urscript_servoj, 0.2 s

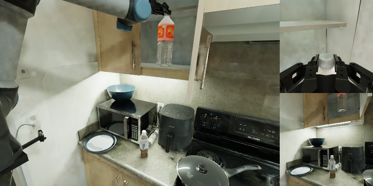R joints -212 -69 79 -180 -83 -1, 762 -282 979, 89 -41 -18, -42 -91 0, 29. Camera -77 -604 788, 82 48 -30, 51 -86 0
servoj([-3.6982, -1.2055, 1.3813, -3.1348, -1.4483, -0.0228])
rq_move(168)

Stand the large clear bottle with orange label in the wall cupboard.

servoj([-3.6966, -1.1883, 1.3586, -3.1290, -1.4498, -0.0226])
rq_move(254)
